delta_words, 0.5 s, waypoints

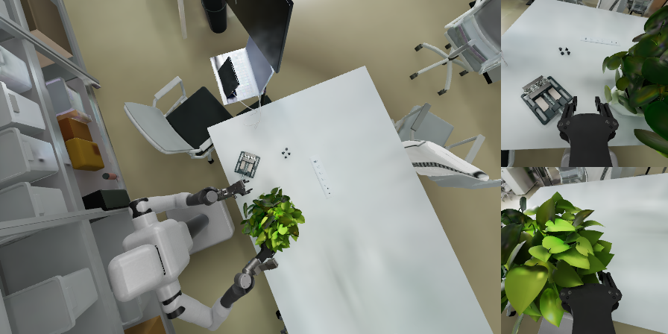R 126 1148 -323, 65 58 49, 53 12 -84, 44. L -10 1192 4, 78 57 26, 39 -11 -91, 45. Camera 1332, 0 100 10, 100 0 0

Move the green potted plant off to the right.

R left 8 down 28 away 125 tipaway 7 cw 3 tipleft 2 open 1 L right 79 up 18 near 87 tipnear 6 ccw 8 tipright 5 close 1
